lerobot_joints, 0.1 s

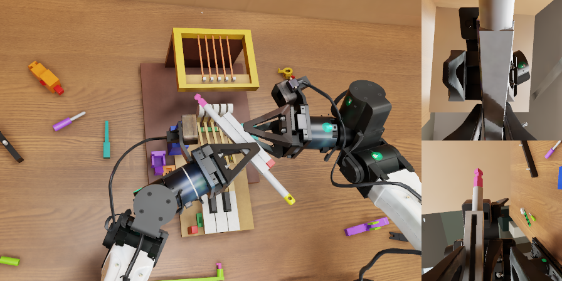R joints 14 88 60 0 -71 67, 321 -9 285, 5 99 -15, -7 -15 -99, 40. L joints -24 75 26 59 39 -103, 285 1 297, 43 -89 15, 5 19 98, 18. Camera 140 206 860, 27 -23 -93, -6 -97 23
{"right_j1.pos": 13.6, "right_j2.pos": 87.7, "right_j3.pos": 59.6, "right_j4.pos": -0.3, "right_j5.pos": -71.3, "right_j6.pos": 67.1, "right_grip.pos": 42, "left_j1.pos": -24.3, "left_j2.pos": 74.8, "left_j3.pos": 26.5, "left_j4.pos": 58.9, "left_j5.pos": 38.8, "left_j6.pos": -103.2, "left_grip.pos": 18}

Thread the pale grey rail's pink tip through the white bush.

{"right_j1.pos": 11.7, "right_j2.pos": 87.1, "right_j3.pos": 59.0, "right_j4.pos": -0.4, "right_j5.pos": -70.5, "right_j6.pos": 66.1, "right_grip.pos": 43, "left_j1.pos": -24.7, "left_j2.pos": 75.7, "left_j3.pos": 25.9, "left_j4.pos": 58.1, "left_j5.pos": 39.9, "left_j6.pos": -103.8, "left_grip.pos": 0}
